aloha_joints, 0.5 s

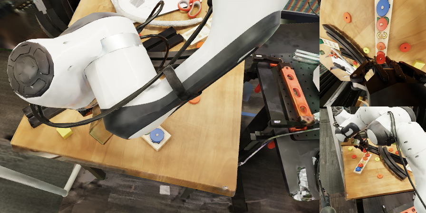R joints 25 42 -12 -87 -16 115 68, 652 94 78, -11 -41 -91, 68 63 -37, 36. Camera 525 410 634, 1 -45 -89, -100 -1 0
[0.434, 0.726, -0.201, -1.518, -0.287, 2.007, 1.192, 0.43]

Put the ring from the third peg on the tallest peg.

[0.408, 0.722, -0.204, -1.524, -0.286, 2.010, 1.189, 0.00]
